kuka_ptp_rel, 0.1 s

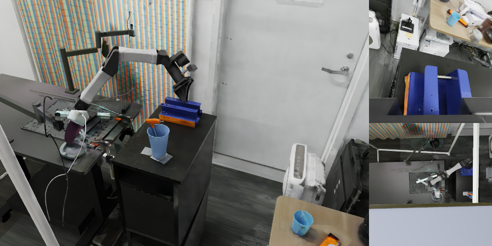R joints 33 131 123 -46 36 8, 501 210 80, 72 -24 -65, 4 -92 39, 22. Camera 982 -1000 872, -30 76 -58, 93 38 2

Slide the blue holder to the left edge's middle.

PTP_REL {A1 -0.03, A2 -0.14, A3 -0.26, A4 0.20, A5 0.01, A6 -0.02}
GRIP(0.3)
